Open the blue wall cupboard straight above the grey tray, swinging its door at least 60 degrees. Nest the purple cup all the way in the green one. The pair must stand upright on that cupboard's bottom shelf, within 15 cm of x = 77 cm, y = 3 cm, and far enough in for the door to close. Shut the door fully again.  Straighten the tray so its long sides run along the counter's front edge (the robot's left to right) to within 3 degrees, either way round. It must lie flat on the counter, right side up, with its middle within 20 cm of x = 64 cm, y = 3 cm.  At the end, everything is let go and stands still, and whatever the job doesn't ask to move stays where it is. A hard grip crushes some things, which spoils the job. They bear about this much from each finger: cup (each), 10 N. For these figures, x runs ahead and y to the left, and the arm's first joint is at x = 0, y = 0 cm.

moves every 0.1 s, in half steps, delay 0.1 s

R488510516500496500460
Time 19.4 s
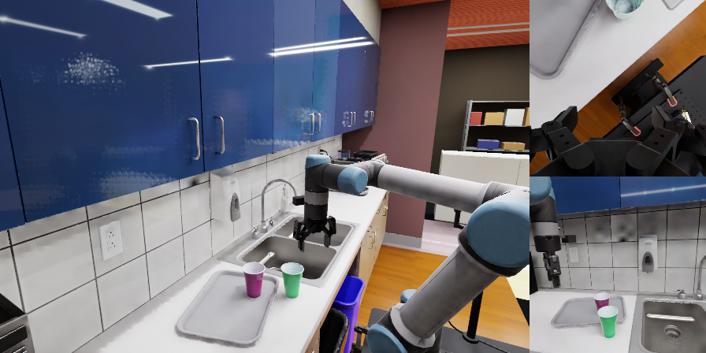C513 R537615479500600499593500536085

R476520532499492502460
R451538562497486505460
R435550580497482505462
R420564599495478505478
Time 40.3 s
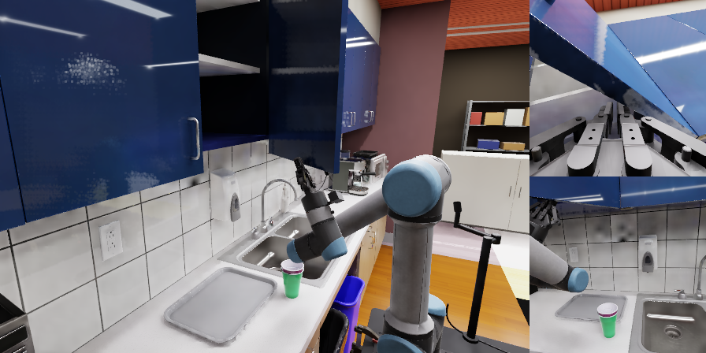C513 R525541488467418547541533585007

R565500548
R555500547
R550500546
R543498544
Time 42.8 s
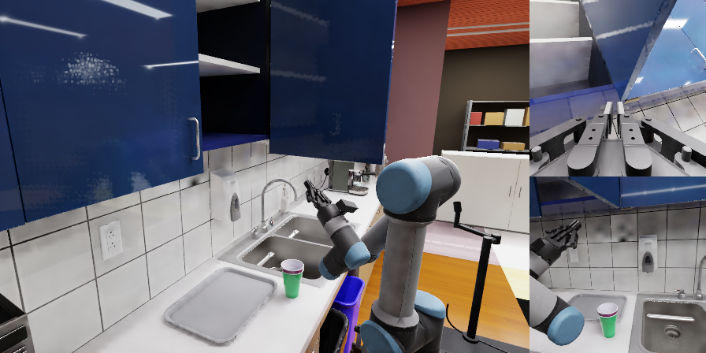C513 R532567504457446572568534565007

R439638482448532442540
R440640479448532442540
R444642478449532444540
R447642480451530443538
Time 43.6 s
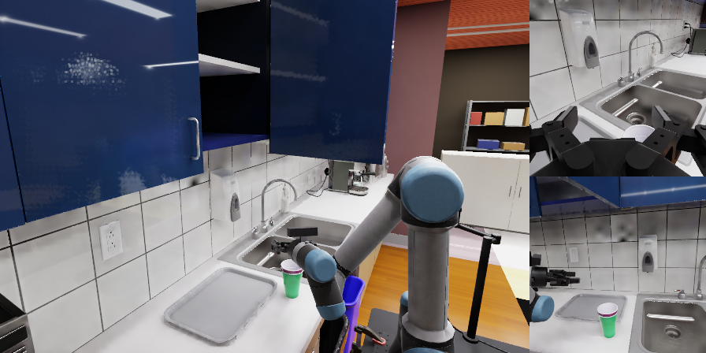C513 R517619500478523595598503522085

R555644532486500494500
R552646531489500497500
R539642522493500498500
R527638515
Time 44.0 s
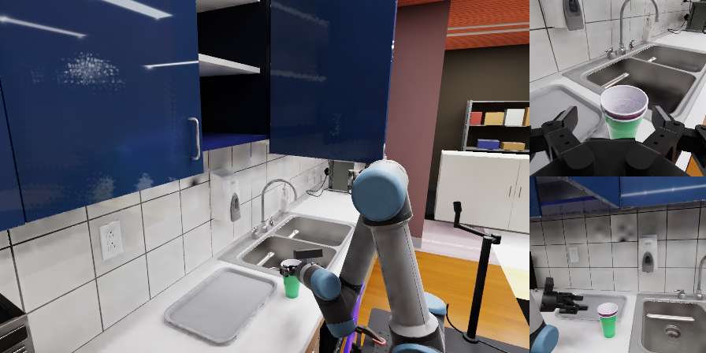C513 R526646505481533592598501520085

R512606507
R507578502
R501534502
R500516500
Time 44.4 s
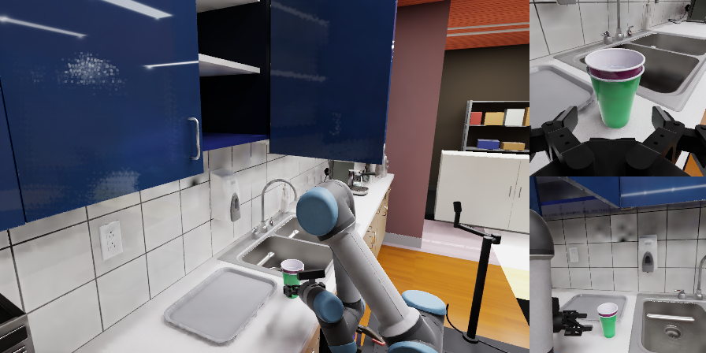C513 R529664506481534592598500520085

hold
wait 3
R497506518
R493512533
R490518553
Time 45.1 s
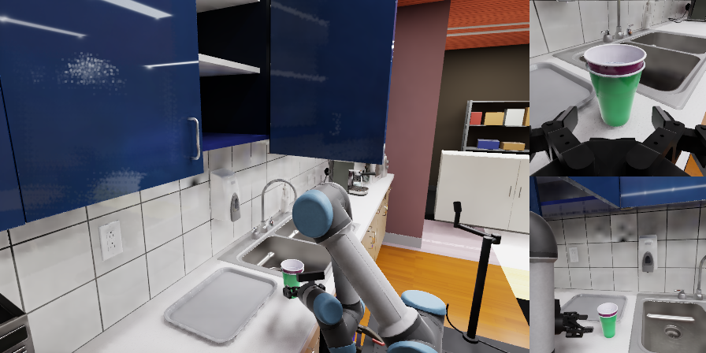C513 R528665508481534592598500520085

R489522557
R489522563
R488522561
R489522563
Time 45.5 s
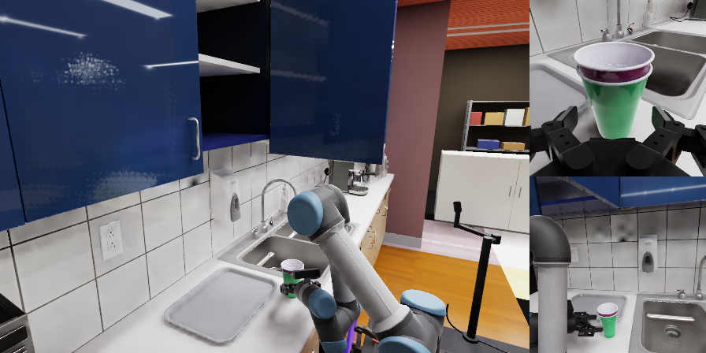C513 R526669518481534592598500520085

R488524561
R490520553
R492516544
R496508524498500499494
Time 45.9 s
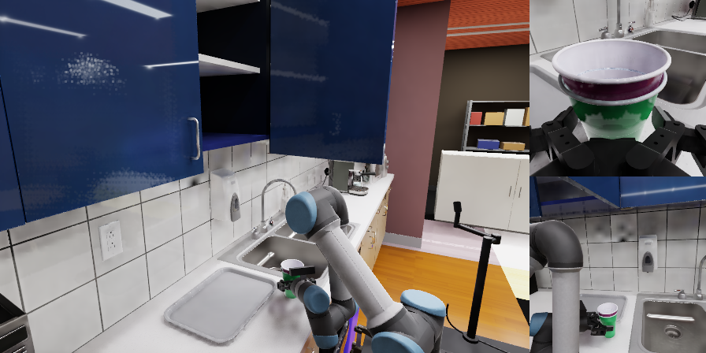C513 R524672529481534592598500520085

R499504511498500499494
R500502500500500500494
hold
hold
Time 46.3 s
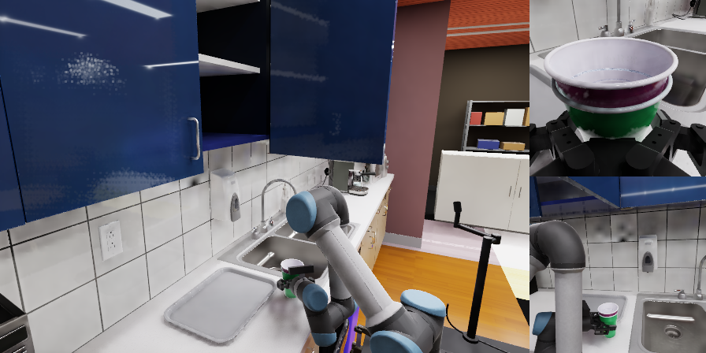C513 R524673531481534592598500520079

hold
hold
hold
R500484500
R500470500
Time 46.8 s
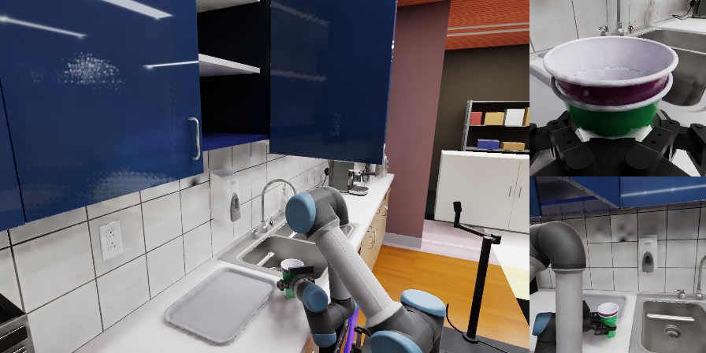C513 R524673531481534592598500520078

R500460500
R500460500
R496454495
R492448488
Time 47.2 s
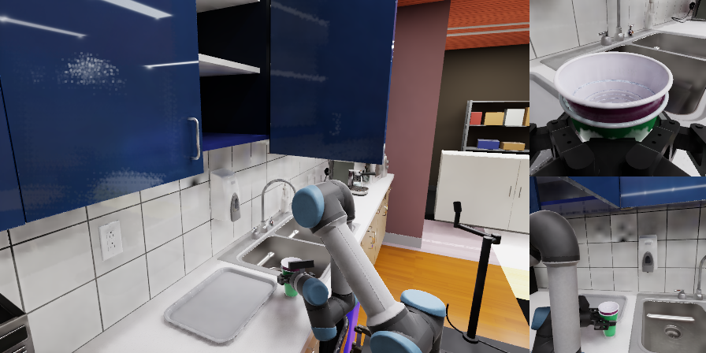C513 R523667531481534592598500520078

R483428478
R480412472
R474398468500498500500
R476398465500496500500
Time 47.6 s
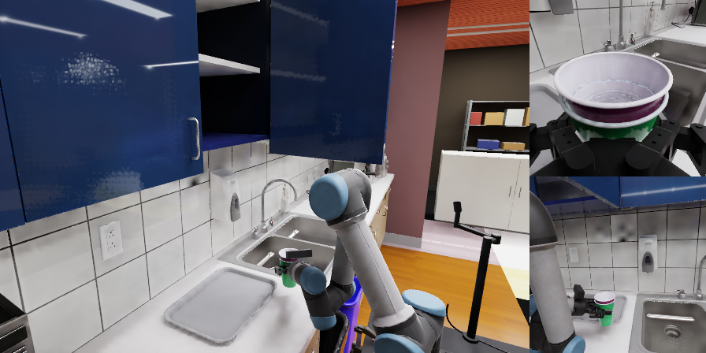C513 R520653527481534592598500520078

R473392464501490502500
R471388464501486502500
R468374459501478502500
R465362456502474501500
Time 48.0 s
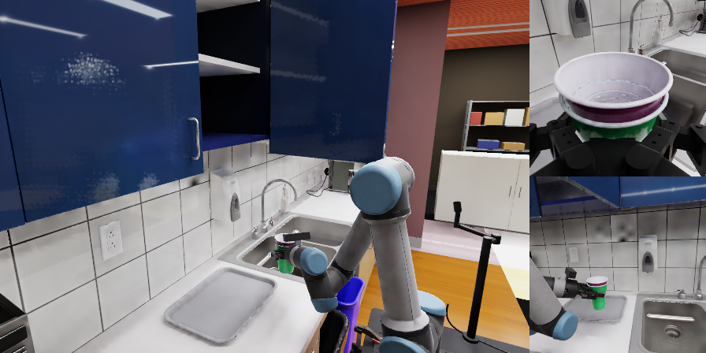C513 R516634521475535590596500527078

R462354453502470501500
R460354453502470501500
R462354453502470501500
R464354452502472501500
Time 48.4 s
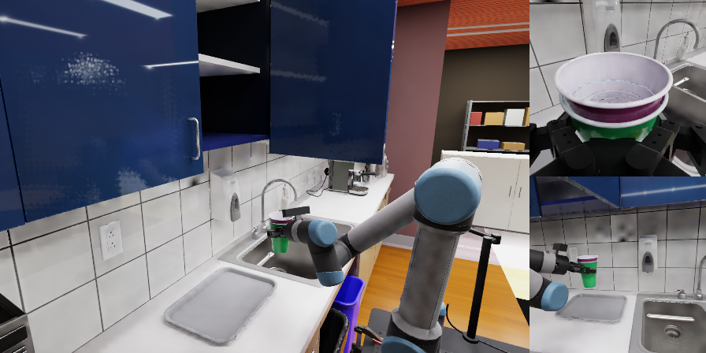C513 R509608513459534585590500544078

R464354452502472501500
R461354451501470502500
R462354453501470502500
R462354453502472501500
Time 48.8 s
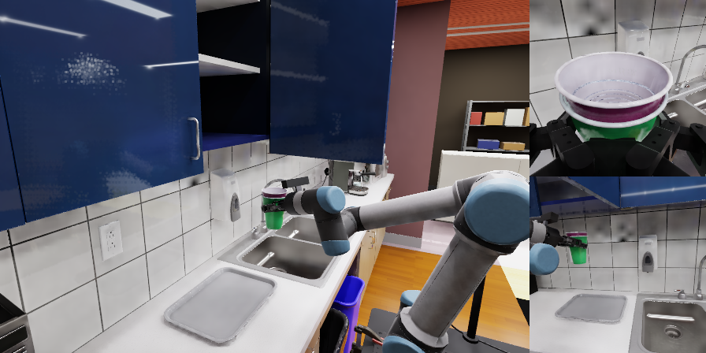C513 R502582504443533576580500560078

R463354456502476501500
R461354457503476503500
R460354461503480503500
R459354464503482503500
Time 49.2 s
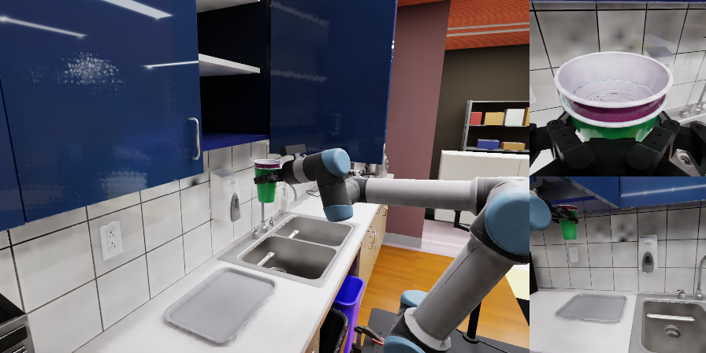C513 R495555496432531566570500572078

R457354466502486501500
R456356469503486503500
R455358471503488503500
R453360474503490503500
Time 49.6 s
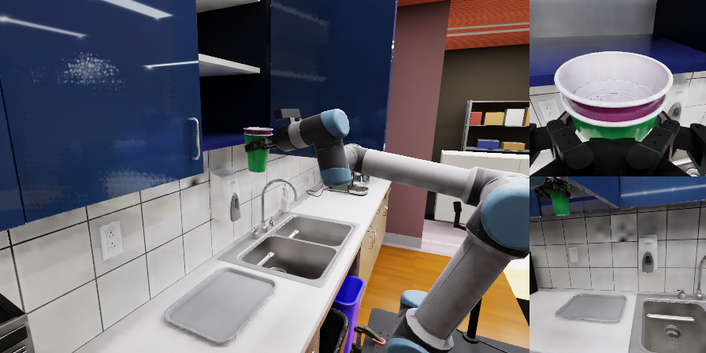C513 R487528491425529560563500578078

R459376478502492501500
R464394481501494502500
R475428486
R480450489501496502500
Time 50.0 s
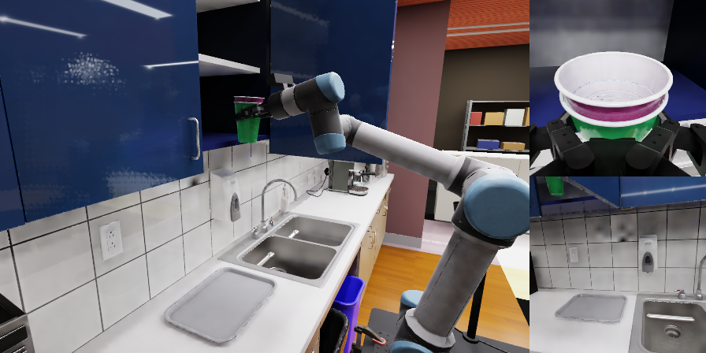C513 R480506487422527557559500581078

R489480497
R494492500
hold
hold
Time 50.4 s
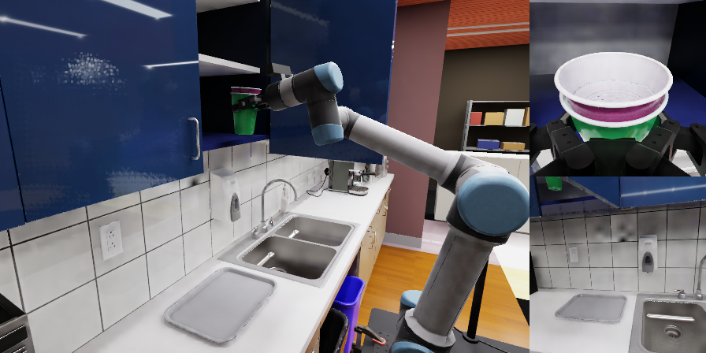C513 R479501486421526556558500582078

hold
R482500511
R467500522
R441502541
R426502554
R414502564
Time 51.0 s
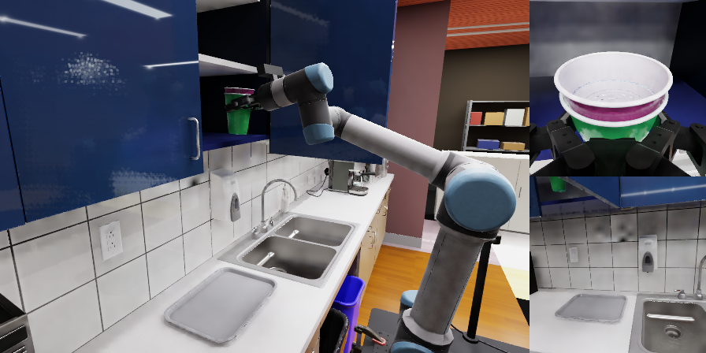C513 R472501491421526556558500582078

R412500564
R415502561
R419502558
R440510544
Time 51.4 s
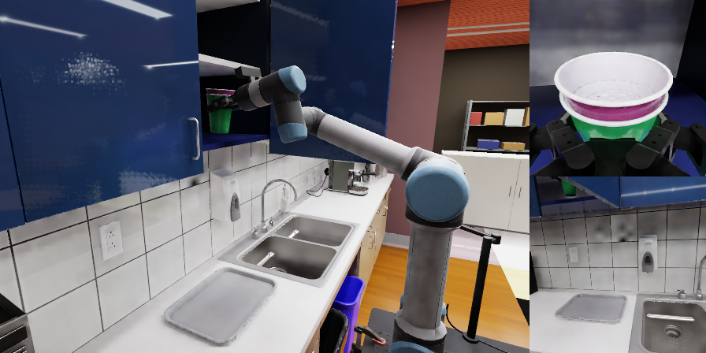C513 R456502502421526556558500582078

R455514533
R478524517
R485528513
R495532505
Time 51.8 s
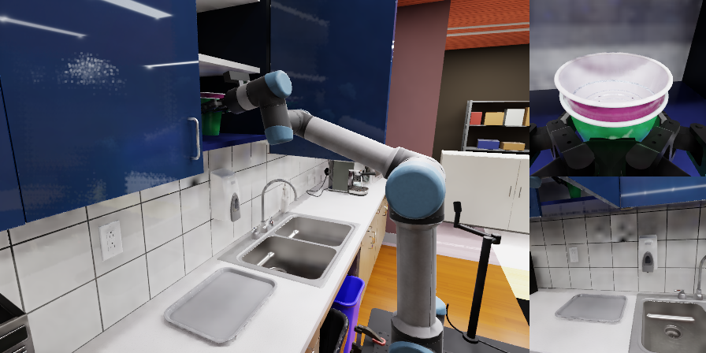C513 R448505507421526556558500582078

R499530502
R500530500
R500528500
R502514499500500500507
